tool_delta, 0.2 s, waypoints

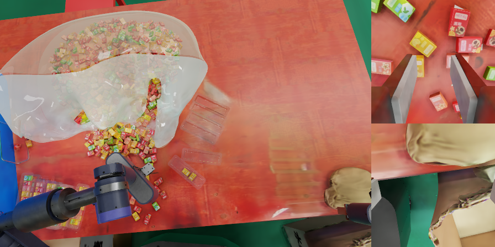R 426 746 -29, 0 100 2, 100 0 -4, 90. L -187 800 57, 0 100 0, 70 0 -71, 27. Camera 853, -6 95 30, 100 7 0

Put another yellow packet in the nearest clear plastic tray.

R499499502500500500500 L478482507500500500501
